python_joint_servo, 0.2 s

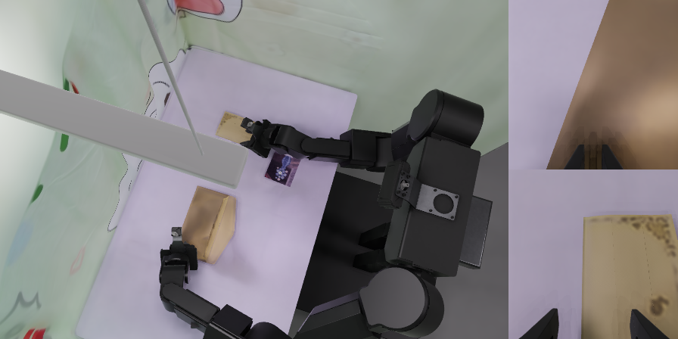R joints -7 3 17 -100 0 -21 60, 459 -150 50, 73 -3 -69, -6 -100 -2, 43. L joints 50 -33 -54 50 36 -58 -31, 533 224 24, 20 -51 -84, -94 -34 -1, 10. Camera 299 258 1334, 8 -24 -97, -95 -32 0
right.servo_j([-0.119, 0.054, 0.296, -1.746, -0.002, -0.361, 1.039])
right.gripper.move(0.043)
left.servo_j([0.876, -0.581, -0.939, 0.872, 0.622, -1.016, -0.548])
left.gripper.move(0.010)

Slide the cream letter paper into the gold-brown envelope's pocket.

right.servo_j([-0.147, 0.054, 0.291, -1.669, -0.026, -0.346, 1.001])
right.gripper.move(0.044)
left.servo_j([0.875, -0.565, -0.946, 0.858, 0.620, -1.020, -0.552])
left.gripper.move(0.009)
